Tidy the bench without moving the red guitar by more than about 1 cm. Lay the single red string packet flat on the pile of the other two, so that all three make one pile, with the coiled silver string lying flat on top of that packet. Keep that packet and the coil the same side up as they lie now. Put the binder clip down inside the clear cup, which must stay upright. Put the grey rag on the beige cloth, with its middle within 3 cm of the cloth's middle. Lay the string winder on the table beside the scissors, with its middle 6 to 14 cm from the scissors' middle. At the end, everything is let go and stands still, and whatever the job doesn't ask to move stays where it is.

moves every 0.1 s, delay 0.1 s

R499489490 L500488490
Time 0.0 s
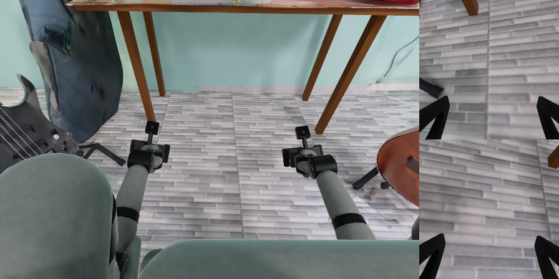C546 R586655383514565575598481499089e572602264 L442652387487565575598521499089e452601268

R498479479 L497478478
R498469467 L497469466
R500468459 L493469457
R500465457 L494464456
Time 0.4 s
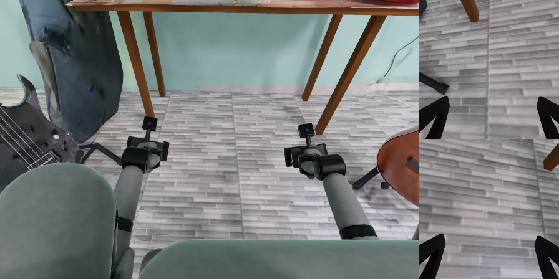C546 R583645375513564575598482499089e574604256 L444640379488564576598520498089e450603260

R498464457e498506464 L495461459e497505468
R497460461e497504470 L495457465e498503477
R496459464 L497455470
R496454473 L496449479
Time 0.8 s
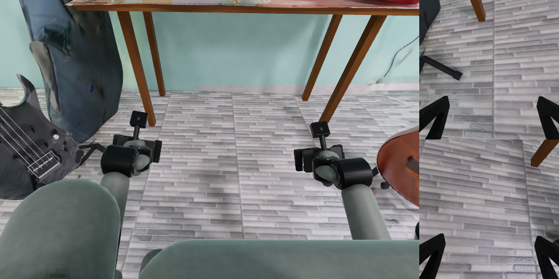C546 R582628359514565575598481498089e576606244 L443622365487564575598521499089e447604249

R498452483498498501500 L497447485
R502469489499499497500 L497467493
R504480495502500495500 L494483498500500503500
R499475498499499500500 L495470499
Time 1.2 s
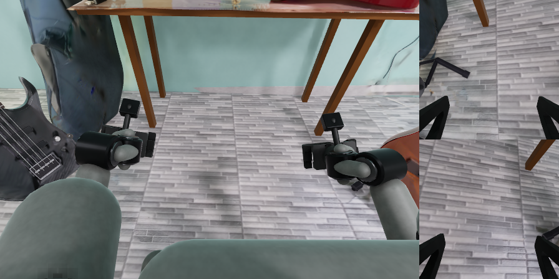C546 R584618354513565575598482499089e590601243 L445610360487564575598521499089e444601249

R499477496498499500500 L497478497
R501477498502501498500 L498485499
R501470500500500500500 L496469499
R497477496499499501500 L496478495
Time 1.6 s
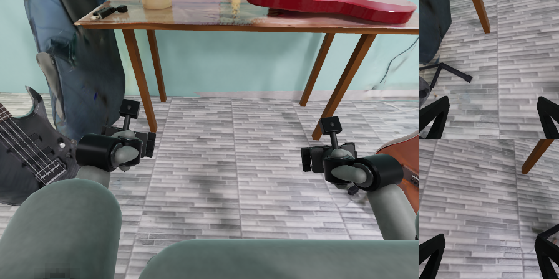C546 R583620352513566574598481499089e588601240 L444611360488564576598521498089e442601249

R500478498502501498500 L497484499
R501469501500500499500 L497470500
R497476497499499500500 L496478497e505474496
R500477500 L498486498e507480495
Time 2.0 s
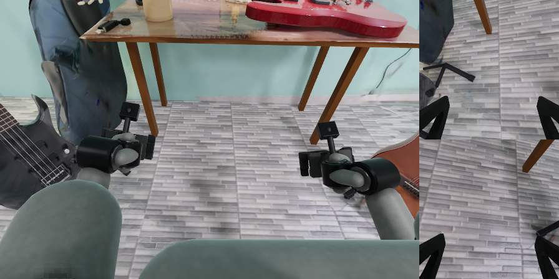C546 R581620354511566574598482502089e590601242 L442612359485565574598521501089e444600247

R501470502500500500500 L496470499
R498477497498500500500 L500477497
R499479498 L499484499
R500469503500499500500 L497468500
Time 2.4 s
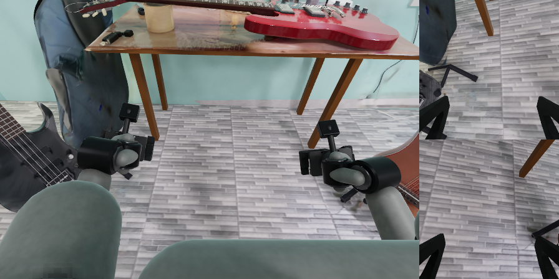C545 R580619356512566574598482501089e588600244 L440611361486565575598522500089e443600249

R498475498500499500500 L496477497
R498479499502500499500 L497485499
R500471502500500500500 L497469500
R498477498499500500500 L496478496
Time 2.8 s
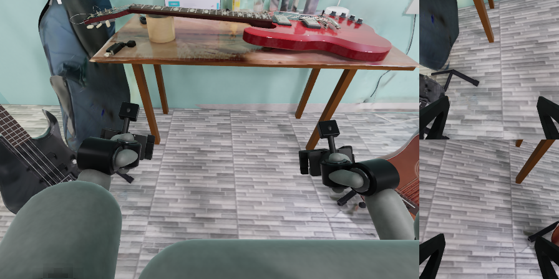C546 R584625351512565575598482500089e591605238 L444616357487564575598521499089e446605245

R498479499 L497485498
R500470502500499500500 L497469500500501500500
R497476498499499500500 L496477497
R499479499501501498500 L497485499
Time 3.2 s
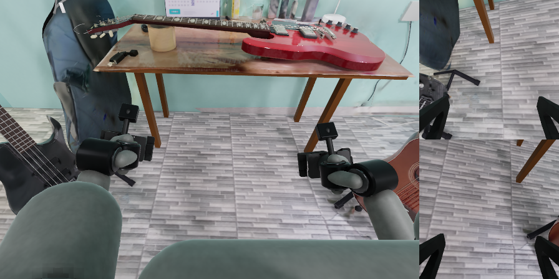C546 R582623350512566574598482500089e588603238 L443615358488565575598520498089e444603246

R500470502500500499500 L497469500500501500500
R497476498500499501500 L496479497
R499479498502500499500 L497486498
R498470501498499500500 L498469500498504499493
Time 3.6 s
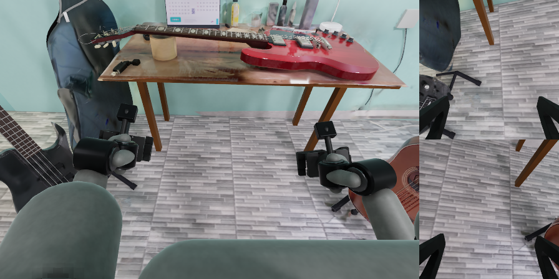C546 R579622354512565575598482500089e586601241 L440613360489565575598520498089e441601247

R495476497497498501500 L497478497496504499493
R497477500502500500500 L495483500
R497471502499498501500 L497468501499503499500
R495478497498498501500 L498478497497503499500
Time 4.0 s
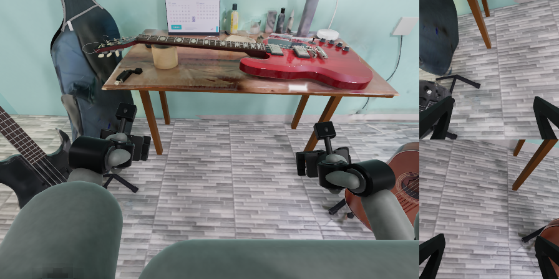C546 R579624353510567574598483502089e588603241 L442615359493567574598517493082e441601247

R498478500 L496484499
R496471501498498501495 L497469501499504499494
R493477496497498501495 L497477498497503499494
R496479499 L495484500e488468497
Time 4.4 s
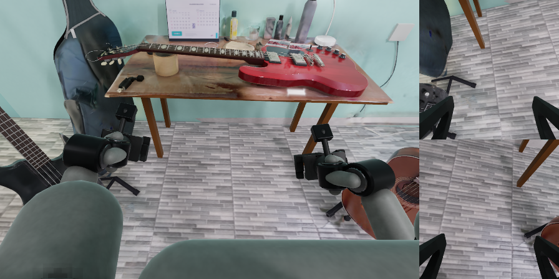C547 R576626348508569572599485503086e586604237 L442616356500569572598515486078e436600245

R494471501499497502500 L496470500498504499500e482462502
R493476496498498501500 L498476498497504499500
R494460504498497502500 L494459500498505499494
R495469500499498501500 L498470500498504499494
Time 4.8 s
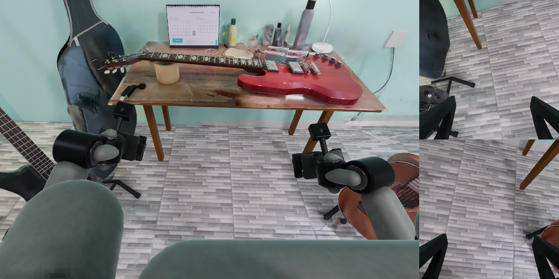C545 R575625353505571571599487506084e587603243 L442615362505571570597512480074e432596251

R496478498501500500500 L495481501
R495470500499498501500 L496471500498503499500e485459501
R492476495498498501500 L496476498497503499500e485458498
R492459503498496502494 L493459500498505500495
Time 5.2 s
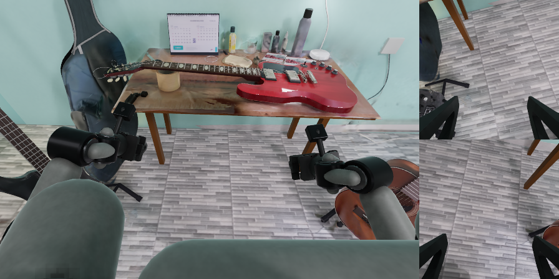C546 R573626347501572569599490509084e588603239 L444615356511573567597508475069e430593245

R494469499499498501494 L493470500499503500495
R497479498 L495481501
R495470500499498502500 L496470500498503499500
R493477495498498501500 L497478497497503499500e488459500
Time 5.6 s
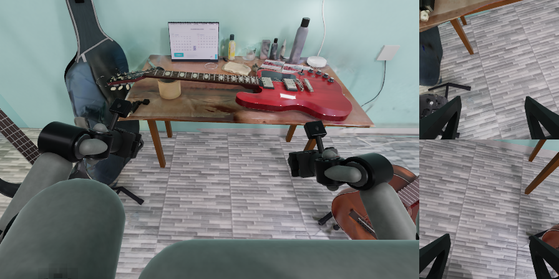C546 R569631347498573569599492512078e587608240 L441620356515573566595507471064e424594245

R492460503498497502500 L496464500497504499495e483450503
R494468498500499500500 L494474501498502500495
R490459502498497503500 L497465500497505499500
R494470498499499501500 L496473500499503499500
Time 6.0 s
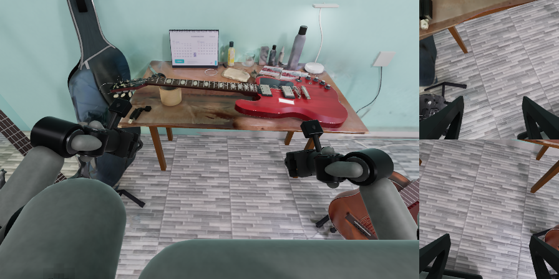C546 R567622348494575566599495514078e587601243 L442612358521575562594503465059e420583248

R496479498 L496483501
R495473499500498501494 L496481500499502499500
R494480495499498501494 L496488498
R493467499498497502500 L496478499498503500500
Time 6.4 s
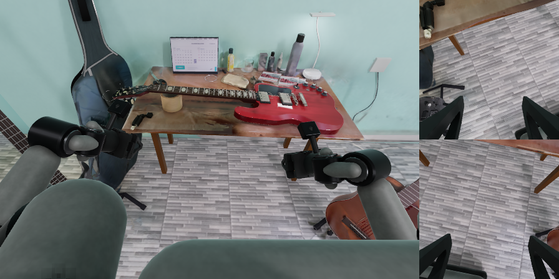C547 R565627346491575565599498516074e586606241 L442618356525575561592501461059e418585247

R496474498499499500500 L498484498
R495479499 L497490499
R497484500501500500500 L497498499
R497488498499499501500 L496501498
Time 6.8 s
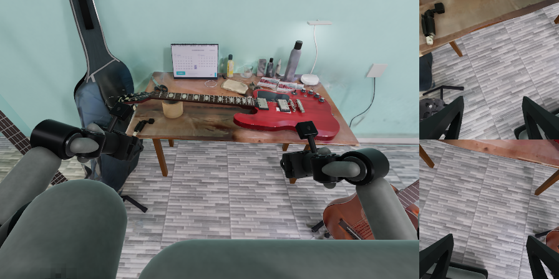C547 R565627347489576564598498518072e590605244 L444621357526576560592500460059e421584247

R498489499 L496500499e496485498
R497490499 L496500499e495485499
R497490499499499501500 L498501499
R497490499 L500502499
